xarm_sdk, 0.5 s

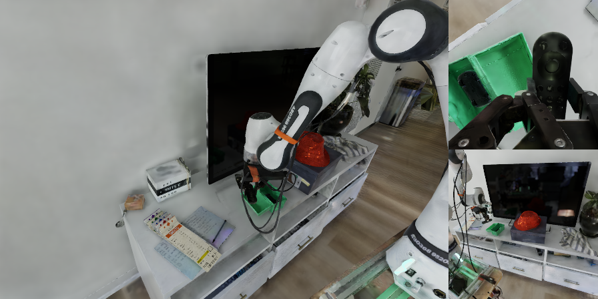R 210 -480 112, -1 0 -100, 93 -36 -1, 39. Camera 644 51 731, -42 -74 -53, -89 46 5
arm.set_servo_cartesian([210.5, -480.4, 111.7, -179.4, 0.3, 68.8])
arm.set_gripper_position(376)

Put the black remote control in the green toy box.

arm.set_servo_cartesian([137.7, -482.1, 121.2, -179.7, -0.3, 82.5])
arm.set_gripper_position(0)
